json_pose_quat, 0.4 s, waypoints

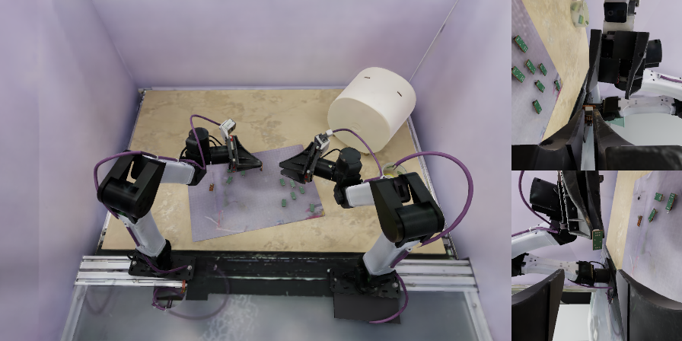R 296 -53 158, 34 94 -6, 11 -11 -99, 54. L 315 34 148, 26 -95 -14, -12 -18 98, 7. Camera -139 -23 915, 48 7 -87, 8 -100 -3
{"right": {"position": [0.296, -0.053, 0.158], "rotation": [0.664, -0.726, 0.072, -0.165], "gripper": 0.054}, "left": {"position": [0.315, 0.034, 0.148], "rotation": [0.639, 0.755, 0.040, 0.141], "gripper": 0.007}}

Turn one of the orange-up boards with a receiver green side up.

{"right": {"position": [0.293, -0.035, 0.172], "rotation": [0.704, -0.686, 0.073, -0.169]}, "left": {"position": [0.311, 0.018, 0.174], "rotation": [0.701, 0.699, 0.036, 0.137], "gripper": 0.000}}
